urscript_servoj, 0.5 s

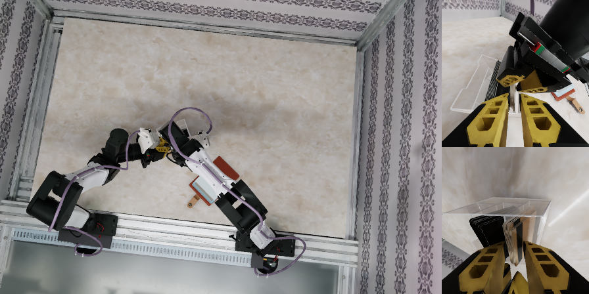R joints 47 113 78 -33 -2 112, 294 32 52, 23 29 -93, -86 -38 -33, 24. L joints -20 93 26 34 41 7, 281 67 73, 33 -85 -42, -86 -45 24, 13. Camera 55 -150 1451, 18 2 -98, 11 -99 0
servoj([0.8174, 1.9661, 1.3650, -0.5824, -0.0354, 1.9615]) # right
rq_move(188) # right
servoj([-0.3577, 1.6256, 0.4525, 0.5966, 0.7178, 0.1285]) # left
rq_move(219) # left

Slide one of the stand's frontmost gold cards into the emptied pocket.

servoj([0.8128, 1.9629, 1.3853, -0.5879, -0.0387, 1.9612]) # right
rq_move(189) # right
servoj([-0.3568, 1.6273, 0.4526, 0.5613, 0.7200, 0.1305]) # left
rq_move(218) # left
